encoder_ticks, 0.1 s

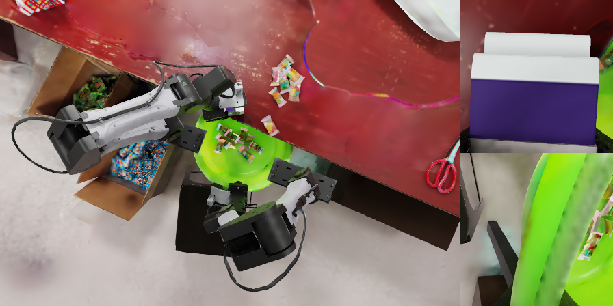R joints 136 123 41 -23 21 34, -98 -44 -102, 43 10 -90, 87 23 44, 15. L joints -38 54 24 -42 5 21, 134 98 47, 19 -27 -94, -87 -50 -3, 62. Camera -13 -4 865, 2 3 -100, 36 -93 -2
3600,3442,2510,1791,2289,2431,15,1611,2657,2326,1569,2109,2286,62

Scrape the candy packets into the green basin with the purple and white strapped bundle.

3600,3442,2510,1791,2289,2431,0,1611,2755,2502,1481,2146,2341,51
